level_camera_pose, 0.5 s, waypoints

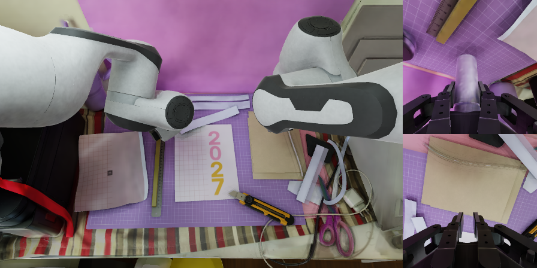R 199 630 371, 0 100 0, 24 0 -97, 16. L -182 686 472, -44 71 55, -78 0 -62, 31. Camera 757, 1 88 47, 100 -1 0
R550657343500600500524500403016 L454672368456571555422500438031

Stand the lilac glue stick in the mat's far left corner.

L442672376456571555422500438000
